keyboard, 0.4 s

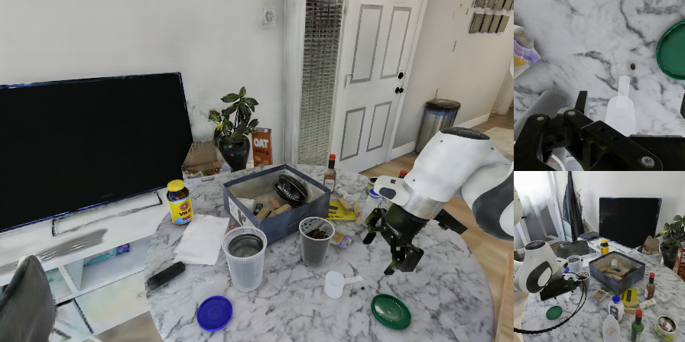R 284 484 450, -26 96 7, 18 12 -98, 88. Camera 589, -1 46 89, 100 3 0

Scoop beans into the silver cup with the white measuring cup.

> a2 f9 k1 j2
